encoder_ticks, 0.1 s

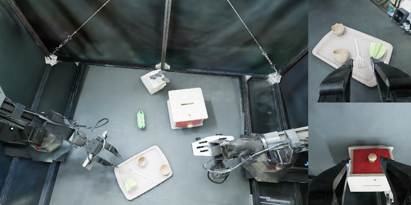R joints 11 -12 37 -22 66 -82, 25 -192 128, 35 6 -94, -23 97 -2, 45. L joints -4 -12 72 28 -36 -15, -85 144 104, -35 -83 -44, -92 39 -1, 28. Camera -199 5 940, 42 2 -91, 9 -100 2
2174,1915,2470,1792,2804,1117,45,1998,1909,2862,2370,1636,1875,28

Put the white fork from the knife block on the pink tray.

2174,1915,2470,1792,2804,1117,45,1994,1908,2857,2357,1641,1878,28
